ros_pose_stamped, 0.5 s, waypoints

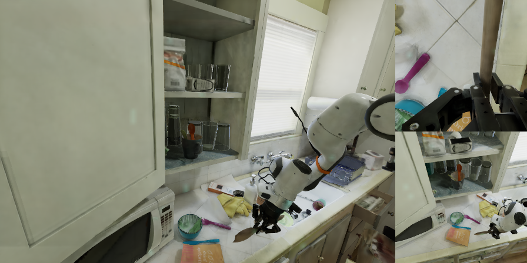R 402 -30 107, 29 13 -95, -91 33 -23, 14. Camera 228 572 688, 65 -71 -27, -73 -68 5
pose: {position: {x: 0.4019, y: -0.0297, z: 0.1071}, orientation: {x: -0.576, y: 0.801, z: -0.032, w: 0.156}}
gripper: {position: 0.0138}

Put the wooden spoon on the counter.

pose: {position: {x: 0.3893, y: -0.0507, z: 0.0539}, orientation: {x: -0.560, y: 0.819, z: 0.006, w: 0.122}}
gripper: {position: 0.0000}
